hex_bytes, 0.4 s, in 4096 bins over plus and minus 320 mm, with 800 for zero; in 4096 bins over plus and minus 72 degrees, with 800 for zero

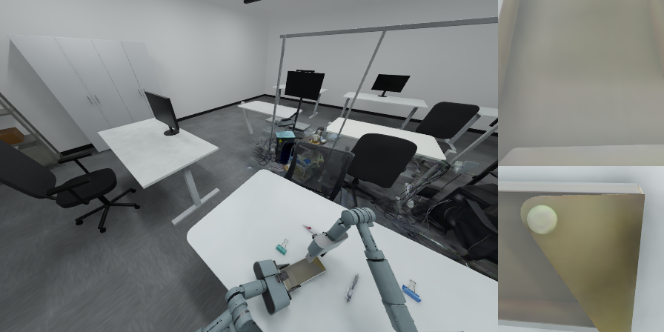R 314 740 255, -11 99 -4, 93 11 36, 69. L 190 771 184, 78 55 29, 35 0 -94, 75. Base. Camera 797, 0 62 79, 100 0 0

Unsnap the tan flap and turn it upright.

7FF7FD83E8048017FD4008008008008008008009E2800800800
